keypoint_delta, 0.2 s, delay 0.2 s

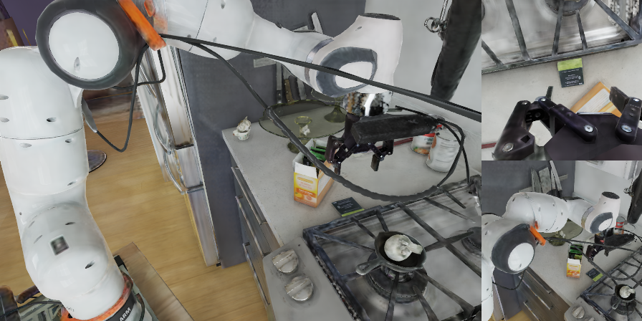R 234 442 570, -1 100 1, -99 -1 -10, 85. Camera 576, -6 55 83, 99 10 0

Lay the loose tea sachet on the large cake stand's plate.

R499536506502497509505501486
